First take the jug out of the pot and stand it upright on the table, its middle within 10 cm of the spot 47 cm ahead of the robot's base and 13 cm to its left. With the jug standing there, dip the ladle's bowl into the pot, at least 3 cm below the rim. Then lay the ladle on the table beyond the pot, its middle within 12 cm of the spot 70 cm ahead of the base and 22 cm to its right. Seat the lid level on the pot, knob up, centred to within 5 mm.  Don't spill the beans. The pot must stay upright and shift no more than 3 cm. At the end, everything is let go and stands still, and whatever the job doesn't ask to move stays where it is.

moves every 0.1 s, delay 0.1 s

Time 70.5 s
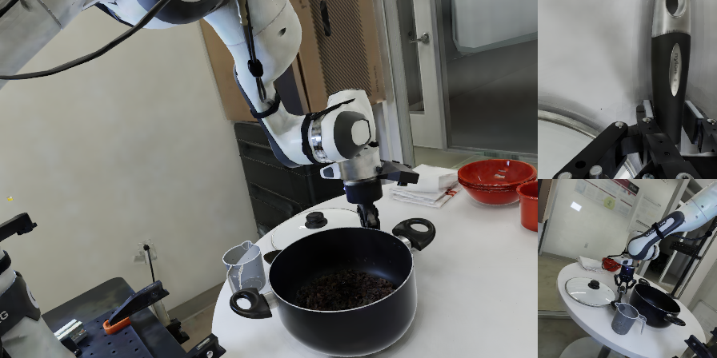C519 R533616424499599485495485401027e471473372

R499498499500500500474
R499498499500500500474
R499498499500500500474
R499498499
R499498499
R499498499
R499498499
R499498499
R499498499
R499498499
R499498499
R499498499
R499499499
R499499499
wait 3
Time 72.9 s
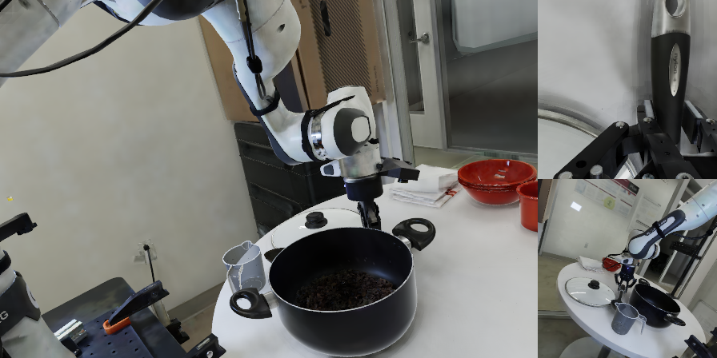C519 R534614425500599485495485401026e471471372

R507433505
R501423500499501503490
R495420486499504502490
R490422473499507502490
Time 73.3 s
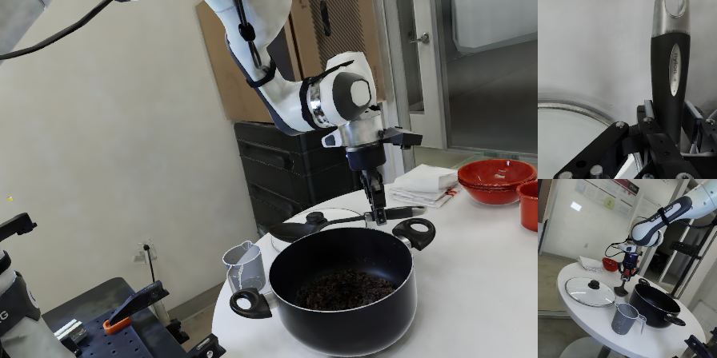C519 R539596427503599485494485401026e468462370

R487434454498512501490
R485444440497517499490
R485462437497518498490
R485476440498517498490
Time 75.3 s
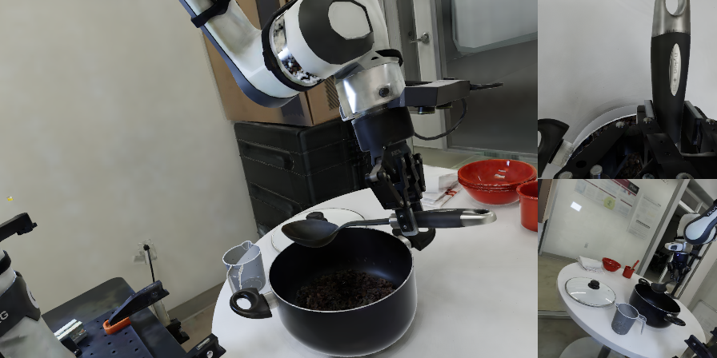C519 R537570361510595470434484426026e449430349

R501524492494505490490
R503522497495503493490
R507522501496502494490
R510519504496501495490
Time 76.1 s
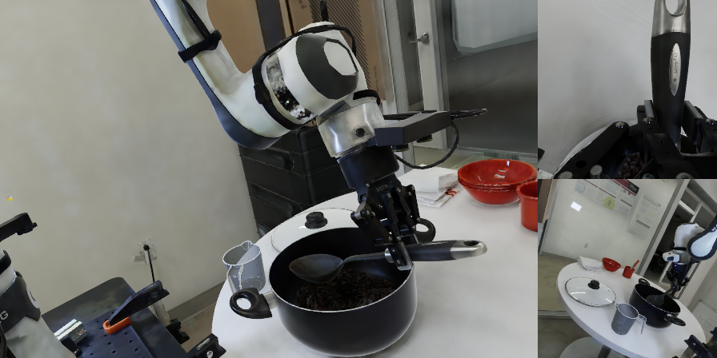C519 R533580358519590461428486432026e451433355

R514512504497499496490
R515511504497499496490
R515510505497499496490
R515507505497499497490
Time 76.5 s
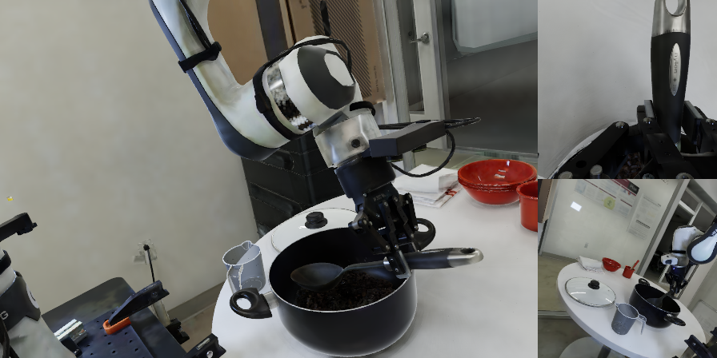C519 R532583358521589460428486432026e452435357

R516505504498499497490
R517503504498499498490
R518501503
R518501503
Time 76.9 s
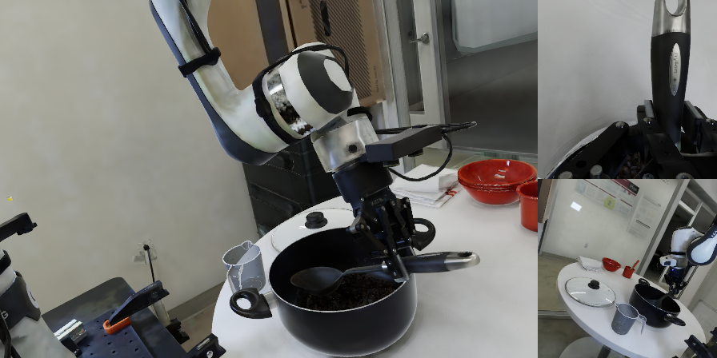C519 R531584358521589459428486432026e453436359

R518501504
R516502503
R511502502
R506502501
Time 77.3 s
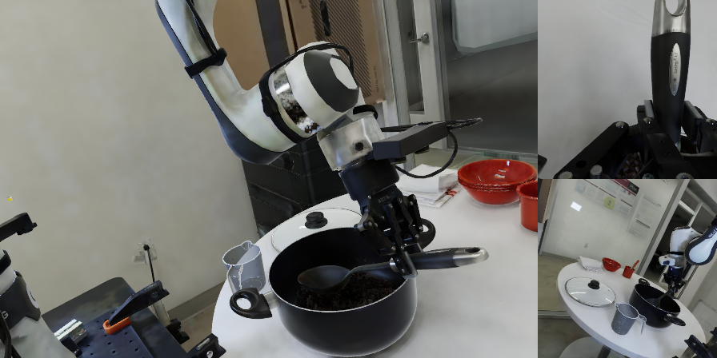C519 R535584359523588459428487432026e454437360

hold
R499499499
R498497498
R497497498
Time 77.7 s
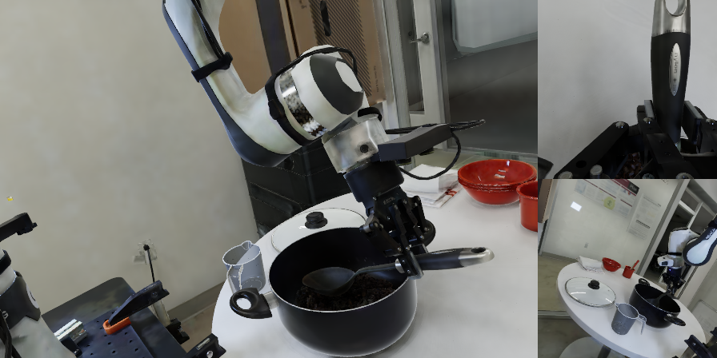C519 R537586360523588458428487432026e455438361

R497497498
R497497499
R498497499
R498497500
R498497500
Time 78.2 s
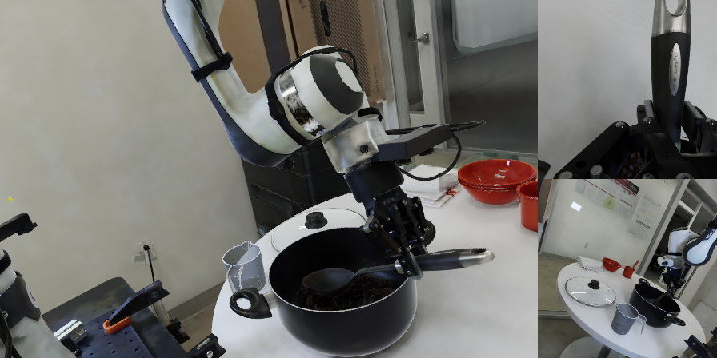C519 R536586359523588458428486432026e455438361

R498497500
R498497500
R498498500
R497499500
R497500500
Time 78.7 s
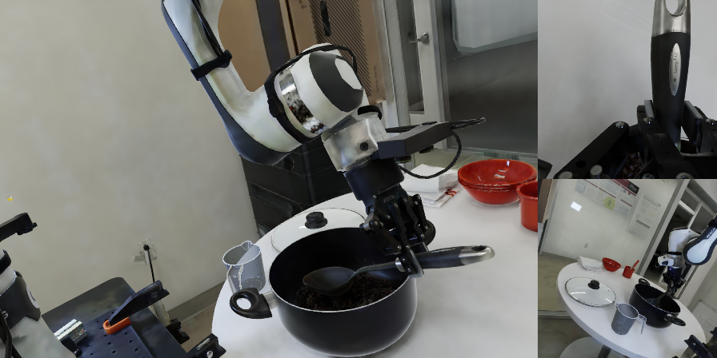C519 R537585359523588458428486432026e454438360

R498501500
hold
hold
hold
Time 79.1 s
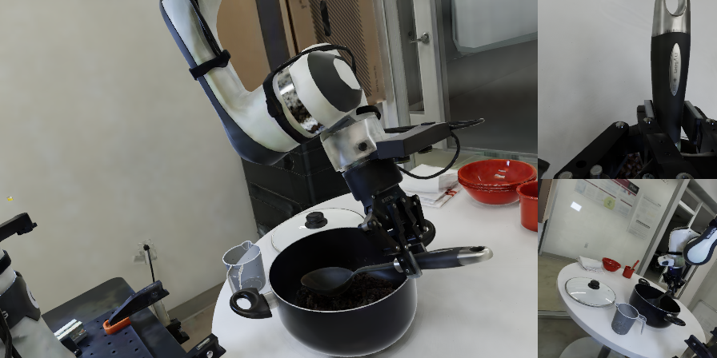C519 R536585359523588458428486432026e454438360

hold
R501489501504504502490
R502478502507507503490
R506463503511513507490
R510451504514516509490
R522455509516518510490
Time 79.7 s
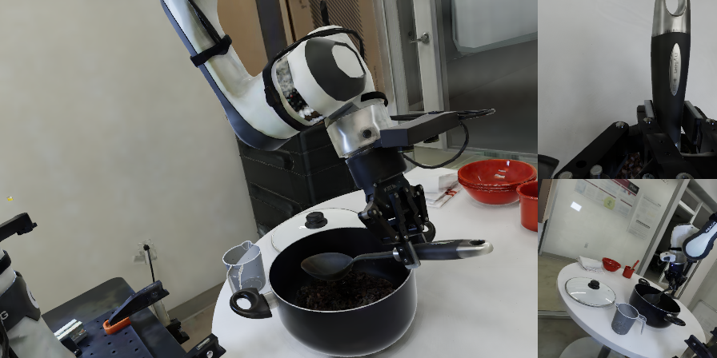C519 R536579360516591461424487437026e453435356

R532464514516518509490
R530480514513514507490
R535500518511511507490
R539514520509510507490
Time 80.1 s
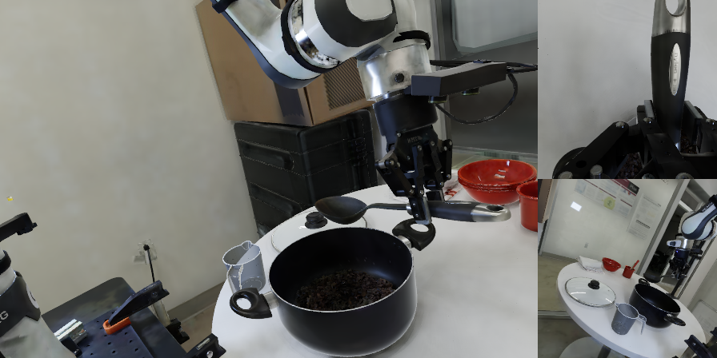C519 R542566361505596472416489447026e451431350

R547524523509510507490
R542526520507508505490
R545528520507508505490
R546528521508509506490
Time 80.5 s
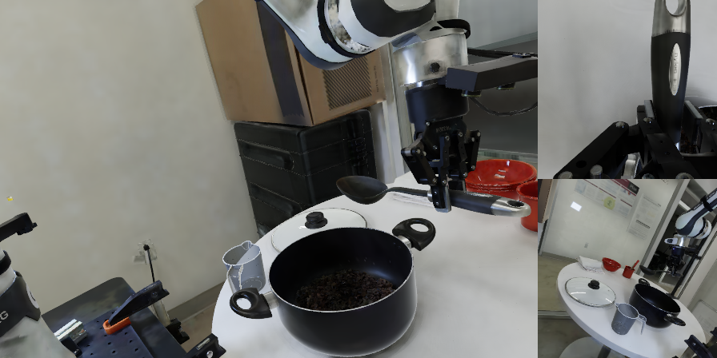C519 R551566366498598479412488453026e458436350

R551527523509510506490
R544524519508508505490
R543532518507507505490
R541539518507507505490
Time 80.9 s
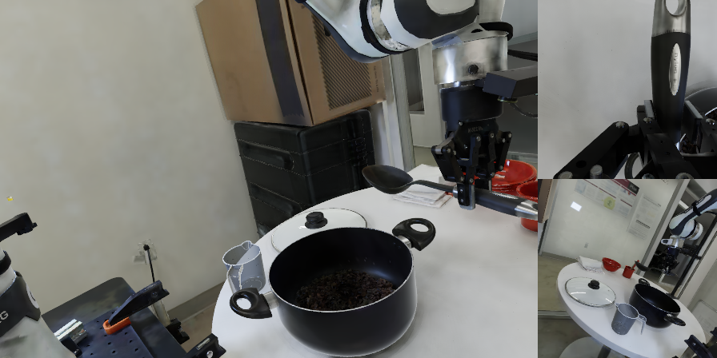C519 R562570371492599486409487460026e467448351

R542545520508508505490
R536554517507507504490
R529561514506506503490
R522564511505504503490
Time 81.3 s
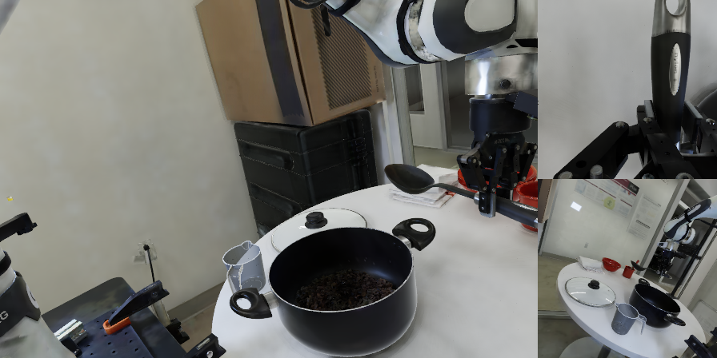C519 R571578374488599491408485464026e475460352

R515565509504503502490
R511565508504503501490
R509562507503503501490
R509547507503502500490
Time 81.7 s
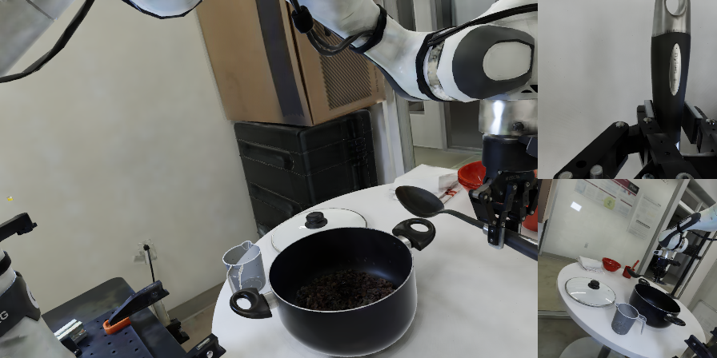C519 R573593375485599492408483465026e480473352

R510543506504502499490
R509540506504502498490
R508539506504502498490
R507538505504502498490
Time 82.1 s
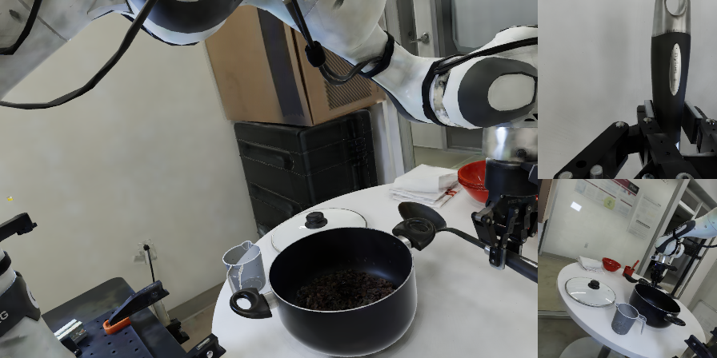C519 R574602375484598492408482465026e482481353

R507536505503502498490
R507532505503502498490
R507528505503502498490
R507526505503502498490
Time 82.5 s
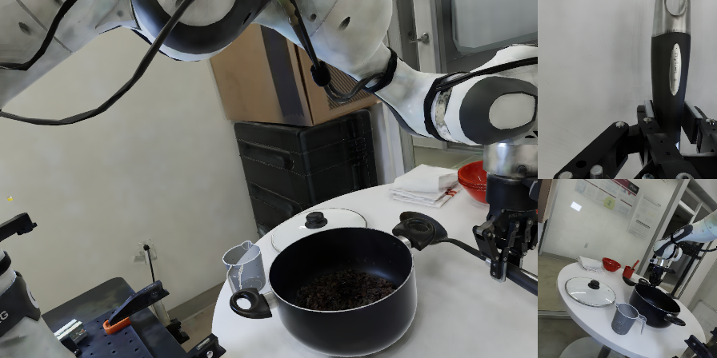C519 R574607376484598492408482465026e483485353

R506526505503502499490
R505527505503502499490
R504527505503502499490
R503525504503502499490
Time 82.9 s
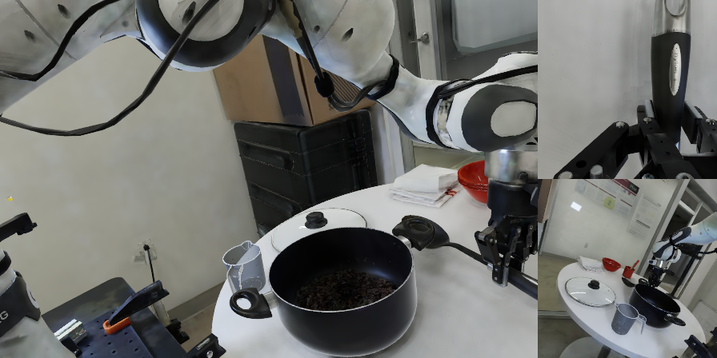C519 R575610376485599492408483465026e483488353

R503521504503503499490
R503518504503503499490
R503517504503503499490
R503516504503503499490
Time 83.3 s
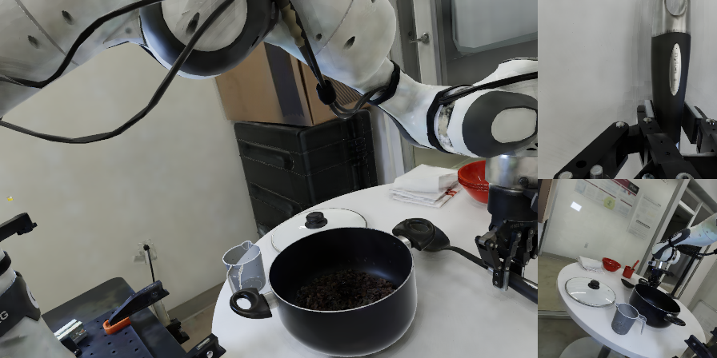C519 R575612376485598492408483465026e483490353

R502517504503503499490
R502516503503502499490
R502512502
R502506502
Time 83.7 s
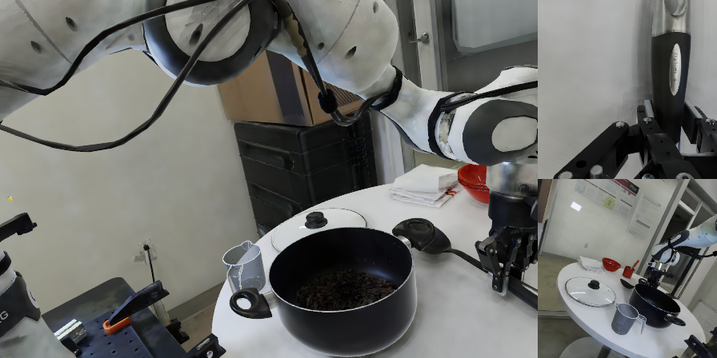C519 R575614376485599494407484466026e483492353

R502501501
hold
hold
hold
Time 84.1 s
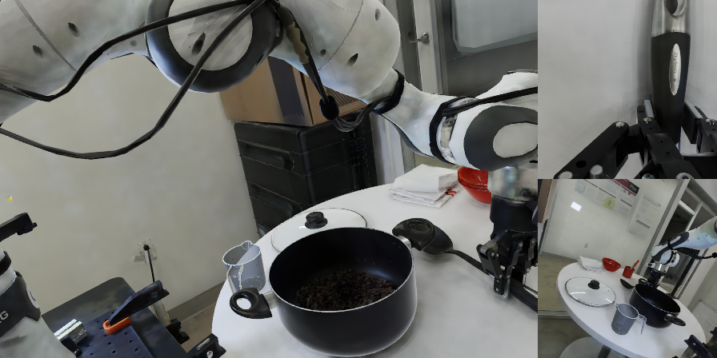C519 R576616377486599495407485467026e483494352

hold
R499500500500499500521
R499500500500499500521
R499500500500499500521
R498500499500500500513
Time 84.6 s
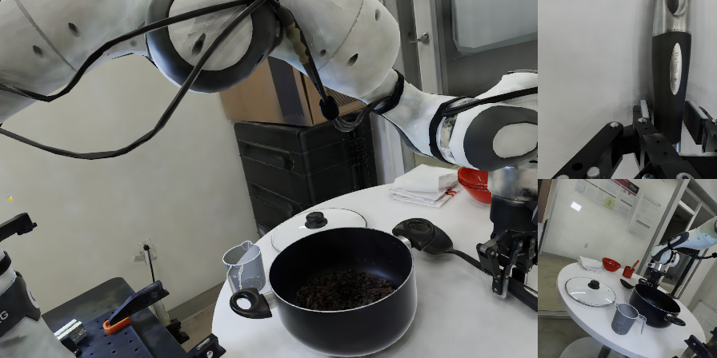C519 R576616377486599496407485467037e483494352

R498500499
R498499499
R498499499
R498499499
R498499499
R498499499
R498499499
R498499499
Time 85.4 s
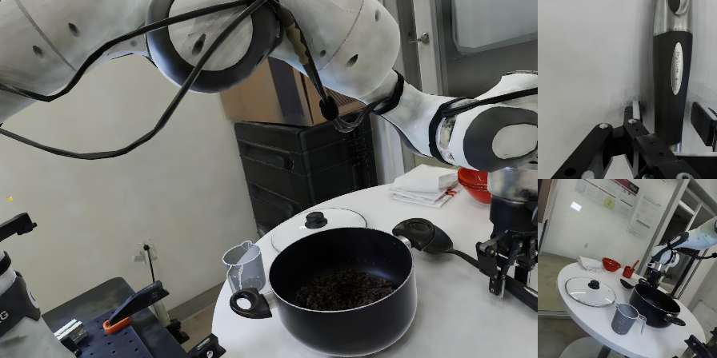C519 R576616377486599496407485467046e483494352

R498485499
R498472499500500499500
R498450501500500498500
R497431502501500497500
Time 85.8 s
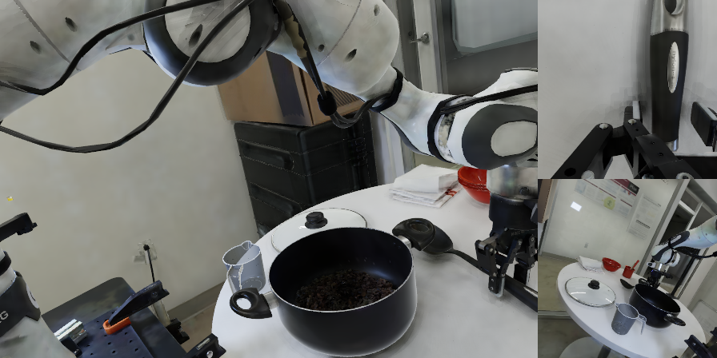C519 R576615377486599496407486467046e483492352

R487424512501500497500
R476424522501500496500
R465444532501500497505
R459464537500501498505
